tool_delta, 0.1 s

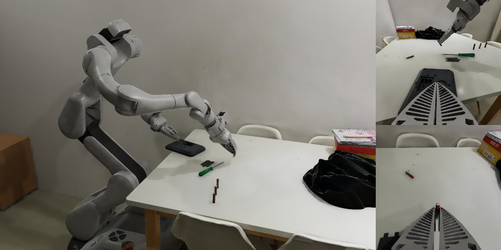R 222 764 1726, 51 76 40, 75 -17 -63, 8. L -56 782 1937, 75 44 -49, -55 0 -84, 0. Camera 838, 0 34 94, 100 0 0

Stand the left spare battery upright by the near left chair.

R515490522496517511492 L500500500
